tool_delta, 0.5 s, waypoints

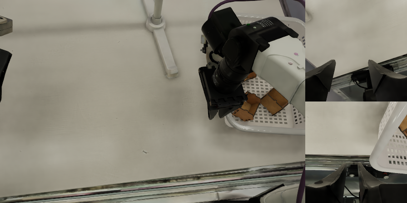R 201 593 214, 0 100 -1, 99 0 17, 22. L -307 552 230, 7 98 19, 95 0 -32, 60. Camera 719, 8 93 37, 100 -9 0

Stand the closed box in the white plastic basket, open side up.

R498511526500499496501 L500500500500500500501
